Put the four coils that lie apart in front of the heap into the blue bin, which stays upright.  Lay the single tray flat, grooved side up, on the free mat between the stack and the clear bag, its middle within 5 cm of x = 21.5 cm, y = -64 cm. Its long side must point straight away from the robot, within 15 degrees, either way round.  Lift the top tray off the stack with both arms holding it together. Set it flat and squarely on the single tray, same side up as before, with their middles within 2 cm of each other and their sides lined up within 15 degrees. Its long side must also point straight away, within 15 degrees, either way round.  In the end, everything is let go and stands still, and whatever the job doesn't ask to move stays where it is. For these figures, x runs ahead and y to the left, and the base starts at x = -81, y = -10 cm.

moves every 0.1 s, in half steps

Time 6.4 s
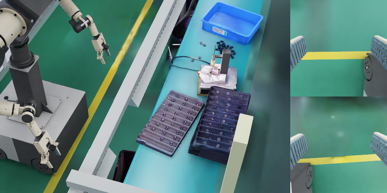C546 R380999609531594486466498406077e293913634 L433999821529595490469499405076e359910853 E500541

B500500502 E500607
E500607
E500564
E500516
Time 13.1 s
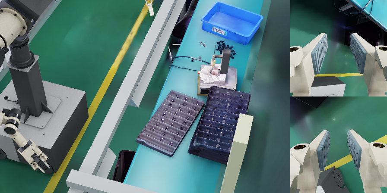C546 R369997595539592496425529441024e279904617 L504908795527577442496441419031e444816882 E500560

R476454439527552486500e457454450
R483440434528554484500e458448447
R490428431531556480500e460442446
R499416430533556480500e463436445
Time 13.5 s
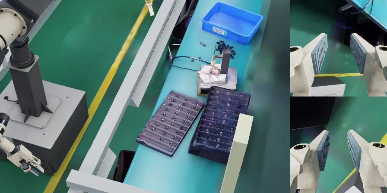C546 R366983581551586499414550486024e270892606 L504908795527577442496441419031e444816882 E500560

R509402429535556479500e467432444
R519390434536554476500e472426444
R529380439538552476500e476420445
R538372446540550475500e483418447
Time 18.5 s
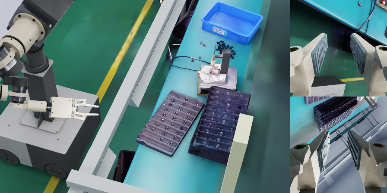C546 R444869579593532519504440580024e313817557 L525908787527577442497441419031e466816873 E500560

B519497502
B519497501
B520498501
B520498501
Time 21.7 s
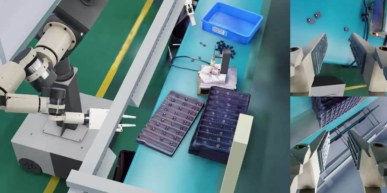C546 R483869565592532520503440580024e351817541 L561908773528577443498441419031e500816859 E500560

B520497501
B520497501
B520497501
B520497501
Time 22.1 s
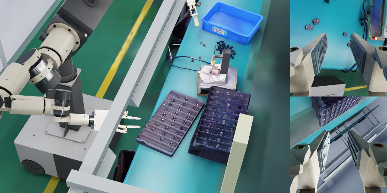C546 R488869563592532521503440580024e356817539 L565908771528577443498441419031e504816857 E500560

B519498501
B519498501
B519498501
B519497501
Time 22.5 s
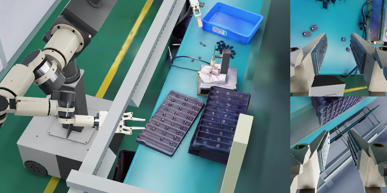C546 R492869561592532521503440580024e361817537 L570908770528577443498441419031e508816855 E500560

B519497502
B519497502
B519497501
B520498501
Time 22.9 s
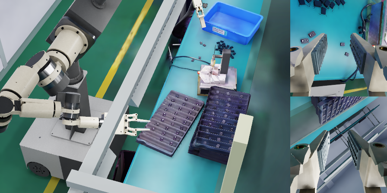C546 R497869559592532521503440580024e366817535 L574908768528577443498441419031e512816853 E500560

B520498501
B520498501
B520497501
B519497502
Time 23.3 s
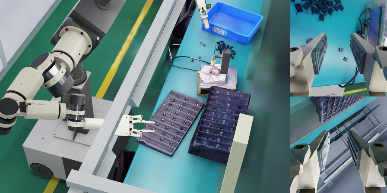C546 R502869557592532521503440580024e371817533 L579908766528577443498441419031e517816852 E500560

B519497502
B514498501
B509499501
B505499500
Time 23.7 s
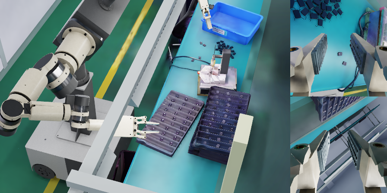C546 R506869556592532521503440580024e374817531 L582908765528577443499441419031e520816850 E500560

hold
hold
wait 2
L504506505504500501500e504500494
L512518517516500503500e516492478
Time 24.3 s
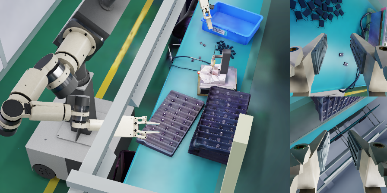C546 R506869556592532521503440580024e375817531 L583909766528579446499444417031e522815848 E500560

L519532525529502505500e531486452
L524540522538506509500e544486429
L521544508545506509500e554494407
L512544479545508509500e560508391
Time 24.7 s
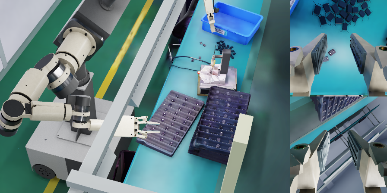C546 R506869556592532521502440580024e375817531 L587916771523592467499467406031e529813836 E500560

L496546449540510513500e560528380
L474550420534510514500e553546376
L450552403528508516500e543560377
L430552400521508519500e530566390
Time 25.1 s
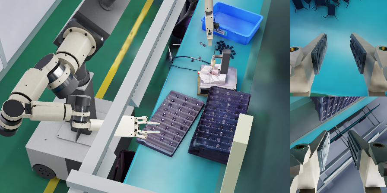C546 R506869556592532521502440580024e375817531 L580928753509599494495495400031e540823808 E500560

L423546409514506519500e517564408
L431536430509504514500e508552432
L455522458505502509500e502532461
L482508485e500512485
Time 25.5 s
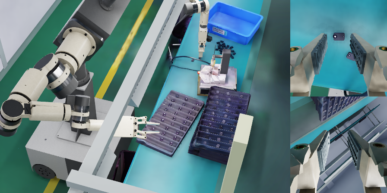C546 R506869556592532521503440580024e375817531 L569934740500600500492500400031e543833794 E500560

L497502497
hold
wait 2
L501510502
L501518502500502500500
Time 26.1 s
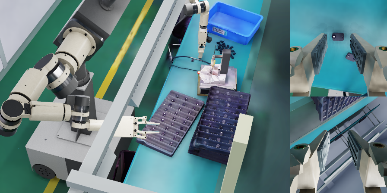C546 R506869556592532521503440580024e375817531 L569935740500600500492500400031e543834794 E500560

L499520503
L499518503500502500500
L501516502
L500508500
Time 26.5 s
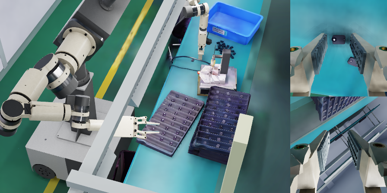C546 R506869556592532521503440580024e375817531 L569939740500600500491500400031e543836793 E500560

L500506500
L500508500
L500506500500502500470
L501502502500502500470
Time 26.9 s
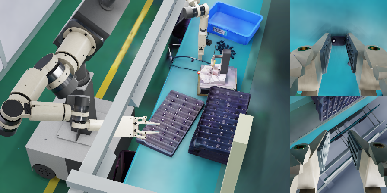C546 R506869556592532521503440580024e375817531 L569940740500600500490500400018e543836793 E500560

L501500502500500500481
L500500500500500500485
L500500500500500500485
L498500501500500500485
L498488501
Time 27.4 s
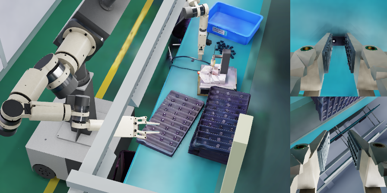C546 R506869556592532521503440580024e375817531 L569939740500600500490500400017e543836793 E500560

L500476500
L502472499
L500474500
L500486500
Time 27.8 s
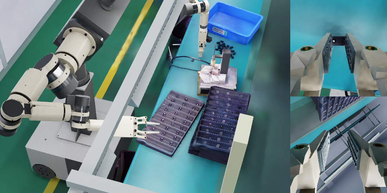C546 R506869556592532521503440580024e375817531 L569934740500600500490500400017e543833794 E500560

hold
hold
hold
L510494511e501498510
L539482544499500498490e500492532
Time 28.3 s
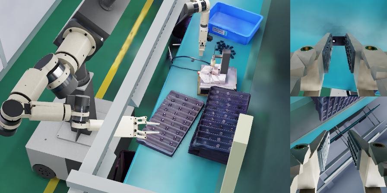C546 R506869556592532521503440580024e375817531 L571933743500600500490500400017e542832797 E500560

L571466584500500494490e500486557
L589452620502500493490e496482577
L591446645502498493490e489482588
L578446657500498494490e483484596
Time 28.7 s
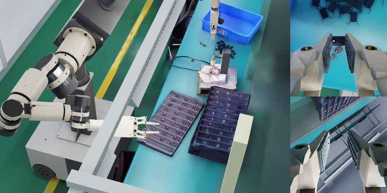C546 R506869556592532521503440580024e375817531 L589923770505600501489502401017e541829812 E500560

L559452657e478486593
L540460643497498497490e475492579
L523472610e477496564
L511484566e486500534
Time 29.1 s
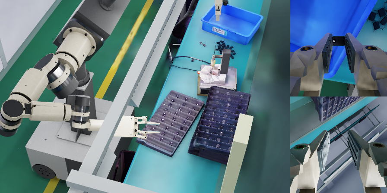C546 R506869556592532521503440580024e375817531 L596915796507600500490501401017e537827828 E500560

L504494524e495500510
hold
hold
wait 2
L511524513e504512499
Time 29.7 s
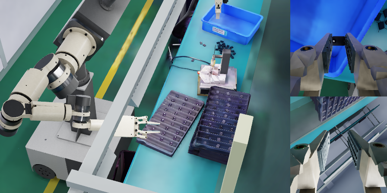C546 R506869556592532522502440580024e375817531 L597916800507600500490501400017e536829829 E500560

L531578551499500498490e507542502
L540614586501500496490e506560506
L528592581504498494490e504550505
L510540537e501522502
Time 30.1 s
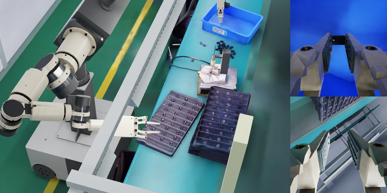C546 R506869556592532521502440580024e375817531 L604933814511599501491502400017e537837830 E500560

L500508506
hold
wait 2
L500502500501516502515
L500502500503532501515
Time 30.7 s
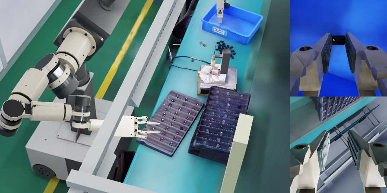C546 R506869556592532521502440580024e375817531 L604934814510599501482503402023e537838830 E500560

L500500500502520499513
hold
hold
hold
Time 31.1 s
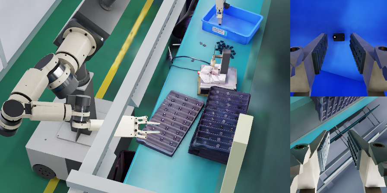C546 R506869556592532521502440580024e375817531 L604934814511599501477503403030e536837831 E500560

hold
L493484485499500503500e501490497
L479444454497502505500e498468501
L460402429496502506500e490444507
L450380428497504503500e483432514
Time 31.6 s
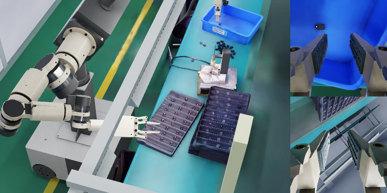C546 R506869556592532521502440580024e375817531 L597919803507600499475501403030e535830831 E500560

L452388448502506499500e481438512
L467424471e486460509
L488470489e494486502
L497496499
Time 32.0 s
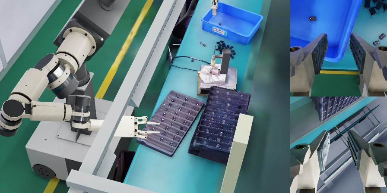C546 R506869556592532521502440580024e375817531 L591906798507600500473502404030e533822833 E500560

hold
hold
hold
L495516485503500501500e505504490
L477556449503504503500e515514474
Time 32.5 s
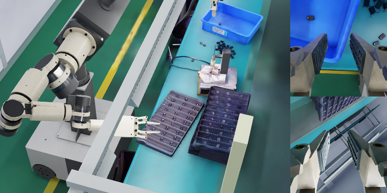C546 R506869556592532521502440580024e375817531 L590909795507600500473502404030e534824831 E500560

L448598410504508505500e523528461
L419618392501508508500e527538454
L407608400497510511500e524538457
L429570437499508509500e516528470
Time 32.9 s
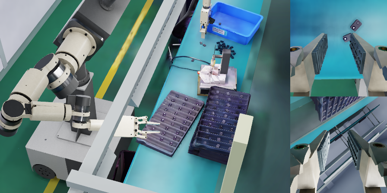C546 R506869556592532521502440580024e375817531 L575931774501600500467500406030e538830823 E500560

L469528476e506512487
L492506496
hold
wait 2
L500510500
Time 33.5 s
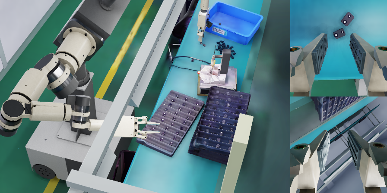C546 R506869556592532521502440580024e375817531 L572933772500600500466500406030e539831822 E500560

L499520498
L499520498
L500518500
L500518500
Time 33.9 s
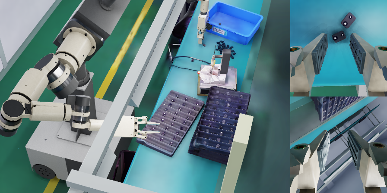C546 R506869556592532521502440580024e375817531 L572937772500600500466500406030e540833821 E500560

L498514501
L498510501
L500510500
L500506500500500500470
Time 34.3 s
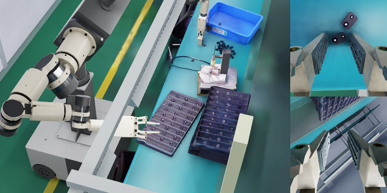C546 R506869556592532521502440580024e375817531 L572940772500600500466500406025e540834821 E500560

L500502500500500500470
L500500500500500500481
L500500500500500500481
L500500500500500500481
L500488500
L500476500
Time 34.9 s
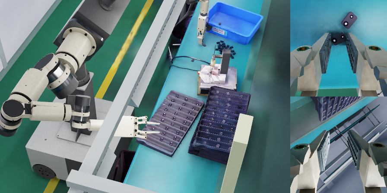C546 R506869556592532521502440580024e375817531 L572938772500600500467500406020e540834821 E500560

L500472500
L500472500
L502484499
L501496497
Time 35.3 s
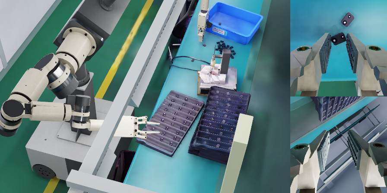C546 R506869556592532521502440580024e375817531 L572934772500600500467500406020e539831822 E500560

hold
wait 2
L514486517e496494508
L548450558503500495490e488480529
L576412599503500491490e477468552
